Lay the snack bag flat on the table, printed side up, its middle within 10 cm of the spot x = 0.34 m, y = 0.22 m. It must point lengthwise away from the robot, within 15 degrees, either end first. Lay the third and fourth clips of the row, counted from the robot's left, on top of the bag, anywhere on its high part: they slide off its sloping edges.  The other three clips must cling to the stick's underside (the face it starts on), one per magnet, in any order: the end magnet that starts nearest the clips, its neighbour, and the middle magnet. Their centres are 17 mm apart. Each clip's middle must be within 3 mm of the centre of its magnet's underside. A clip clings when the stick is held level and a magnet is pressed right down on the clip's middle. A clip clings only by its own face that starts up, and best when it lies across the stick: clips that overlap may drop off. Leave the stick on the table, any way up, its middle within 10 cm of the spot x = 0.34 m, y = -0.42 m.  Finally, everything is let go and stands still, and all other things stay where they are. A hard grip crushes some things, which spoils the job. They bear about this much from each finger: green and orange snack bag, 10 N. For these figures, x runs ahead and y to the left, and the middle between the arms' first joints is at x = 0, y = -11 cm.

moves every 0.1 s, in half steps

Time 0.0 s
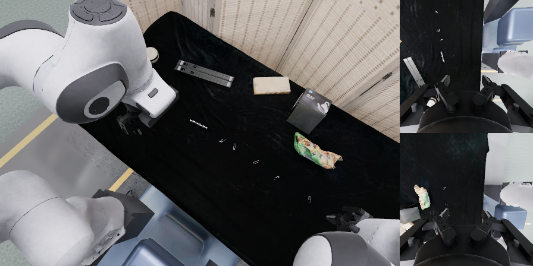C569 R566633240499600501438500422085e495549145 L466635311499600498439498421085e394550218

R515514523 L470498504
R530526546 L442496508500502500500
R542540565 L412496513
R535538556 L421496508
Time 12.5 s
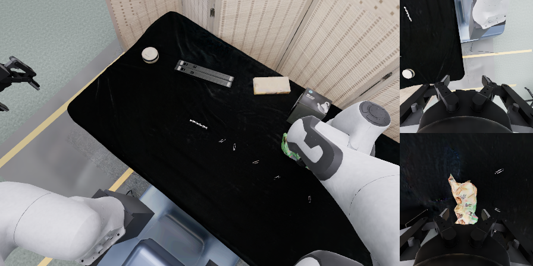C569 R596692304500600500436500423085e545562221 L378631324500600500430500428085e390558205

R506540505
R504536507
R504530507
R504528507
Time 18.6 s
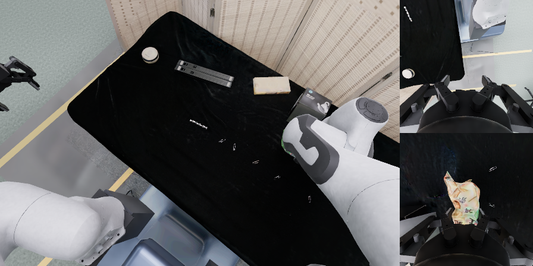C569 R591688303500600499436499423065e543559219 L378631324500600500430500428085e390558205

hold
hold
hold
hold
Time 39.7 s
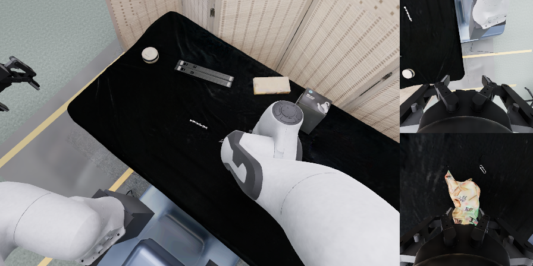C569 R549694305500600500470500405064e531555218 L378631324500600500430500428085e390558205

R446500514500476500500
R443500512500478500500
R431502514500474500500
R425502515499470498500
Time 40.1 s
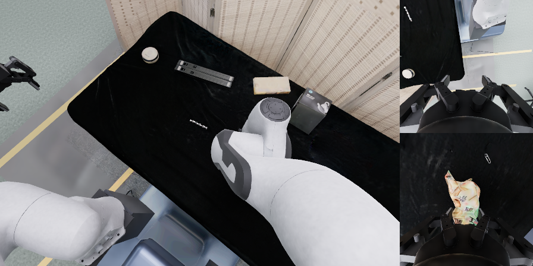C569 R541694307499600500479500402064e530555219 L378631324500600500430500428085e390558205

R443502512499476498500
R437504514499474496500
R434504517501470496500
R450506514501474496500
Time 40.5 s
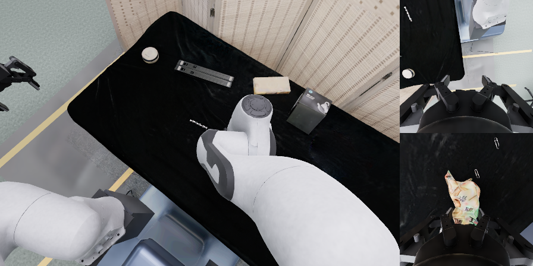C569 R528693309497600500493500400064e527555219 L378631324500600500430500428085e390558205

R442508517500472494500
R435508521500468494500
R449510519500474494500
R440512522499472496500
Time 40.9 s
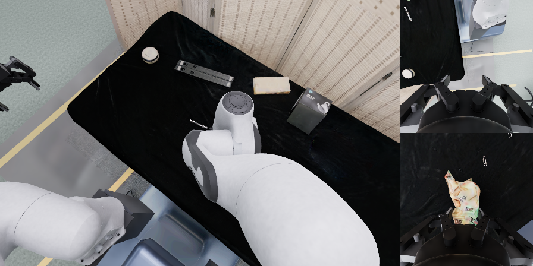C569 R519692310498600500504500400064e525555220 L378631324500600500430500428085e390558205

R434516523499468496500
R450518523499474496500
R441520525501472496500
R433520528500468494500
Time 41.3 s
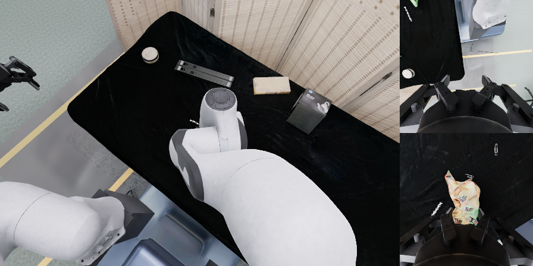C569 R508692312498600500519500402064e522556222 L378631324500600500430500428085e390558205

R446520524500474494500
R437518527501472496500
R431518528501468496500
R449518525501474496500
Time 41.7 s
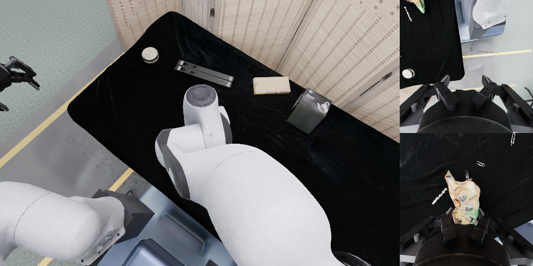C569 R497692314498600500532500405064e520558224 L378631324500600500430500428085e390558205

R441518525501472496500
R433520528501468496500
R447520526501474496500
R437520528501472496500
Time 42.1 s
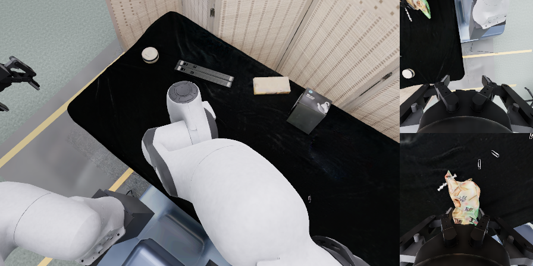C569 R488691316498600499542500409064e518559226 L378631324500600500430500428085e390558205

R430520531501470496500
R445520526501474496500
R436520529503472495500
R430520531503468495500
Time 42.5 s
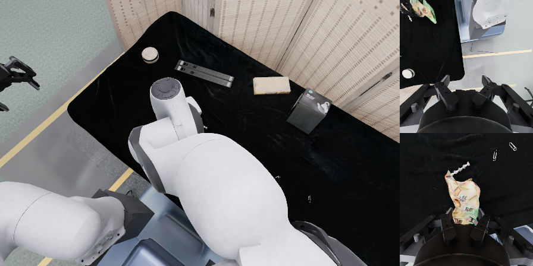C569 R477691318498600499555500416064e515562229 L378631324500600500430500428085e390558205

R446520528503474495500
R436520529501472496500
R430520531501470496500
R444520529503474495500
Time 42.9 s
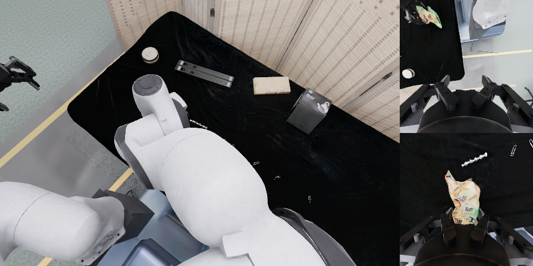C569 R466691320498600499566500425064e512565232 L378631324500600500430500428085e390558205

R436522531503470495500
R438524530503468495500
R444524531503470495500
R446526530503474497500
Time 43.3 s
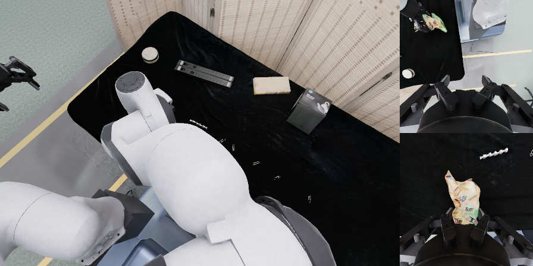C569 R456691322498600499576501435064e509568235 L378631324500600500430500428085e390558205

R454528530503478497500
R462528528503480495500
R470528525503482495500
R481524522503488495500
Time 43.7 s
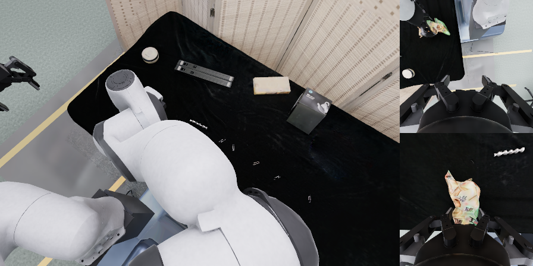C569 R450692324498600498581501441064e507571237 L378631324500600500430500428085e390558205

R487528518503492495500
R490530517503494495500
R490534517503496495500
R490536517503496495500
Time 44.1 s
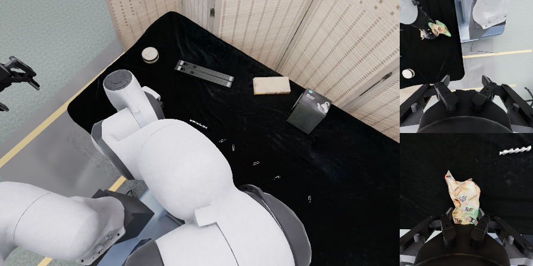C569 R448694324498600498582501442064e506573238 L378631324500600500430500428085e390558205

R489536518505496494500
R492532517505496494500
R497528518505498494500
R499524517505498494500
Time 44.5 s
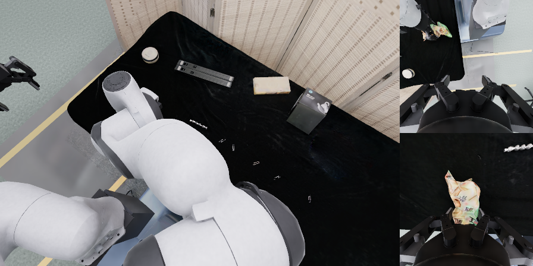C569 R447696324498600498582501443064e505574239 L378631324500600500430500428085e390558205

R501522518505498494500
R503520516505498494500
R503520516505498494500
R501518512505500494500
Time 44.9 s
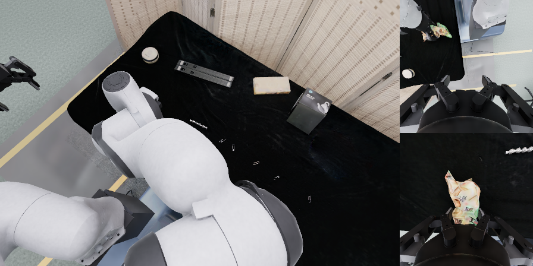C569 R447697325499600499583500445064e505575240 L378631324500600500430500428085e390558205

R501514510
R500508506
R499502504
hold
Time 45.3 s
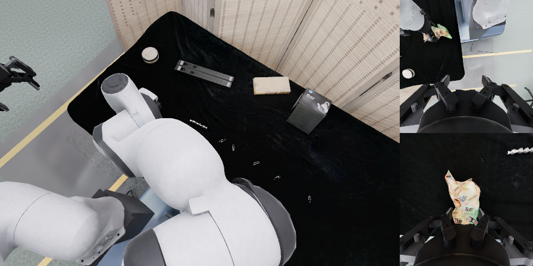C569 R447699326501600499583499444064e504577241 L378631324500600500430500428085e390558205

R501496502
hold
hold
hold
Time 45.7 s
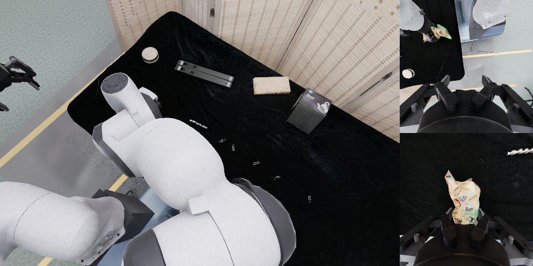C569 R447699327501600500583500444064e504577241 L378631324500600500430500428085e390558205

R501498498
R501498496
R503498495
R503498495
R503502495
R503508495
R503508495500500500521
R503506495498500501521
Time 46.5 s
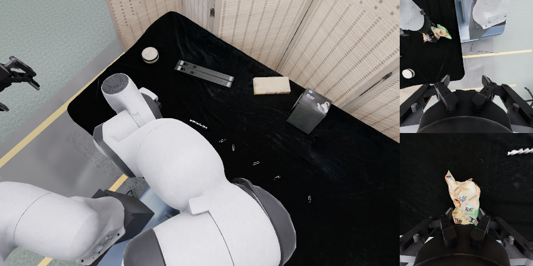C569 R447699327500600500583500444072e504577241 L378631324500600500430500428085e390558205

R501504496498500501519
R499504498498500501507
R499504498
R499504498
R499504498
R499504498
R499504498
R499504498
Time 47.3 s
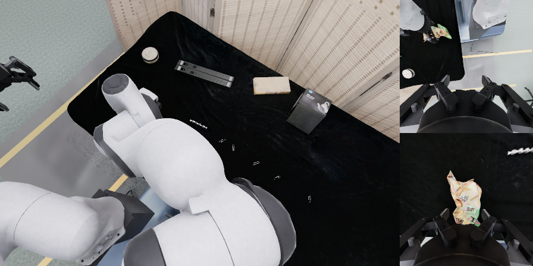C569 R447699326500600500583500444085e504577241 L378631324500600500430500428085e390558205

hold
R504478491
R508452483
R508428483
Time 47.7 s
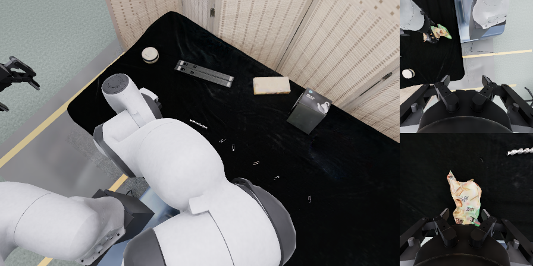C569 R447698327501600500583500444085e504576240 L378631324500600500430500428085e390558205

R507408481
R532392472498502501460
R556384465499504502460
R583416457497508503460
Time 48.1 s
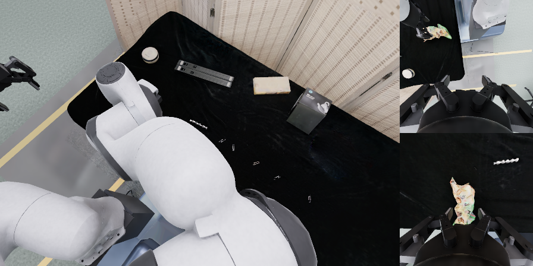C569 R450687327501600501581500442067e506570236 L378631324500600500430500428085e390558205

R599448453496512501463
R603478447496514501478
R576494453497510503488
R569500457497510505500
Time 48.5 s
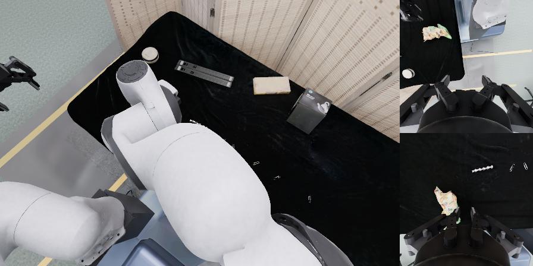C569 R466681322502600500576498435030e512562229 L378631324500600500430500428085e390558205

R569500459499510504500
R578498461499512504500
R566494468501510504500
R572492469501510504500
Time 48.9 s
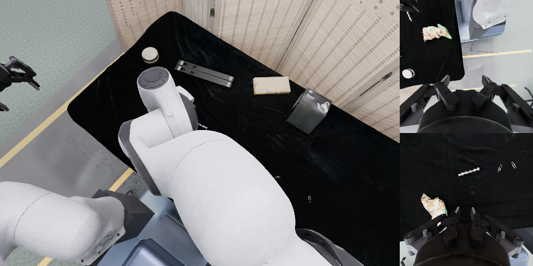C569 R476683319502600499572498430030e515560226 L378631324500600500430500428085e390558205

R576494468503510503500
R583496463503512503500
R568494468501508504500
R572494467501508504500
